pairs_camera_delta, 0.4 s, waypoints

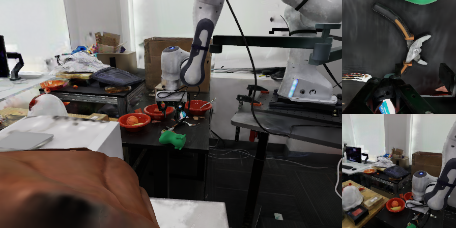R 1 11 1154, 1 83 55, -100 -4 6, 58. Camera 558, 0 -92 -39

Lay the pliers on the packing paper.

position x=-8 y=+29 z=+16 rotation rx=-0.1 ry=+0.0 rz=-0.2 grip=-1
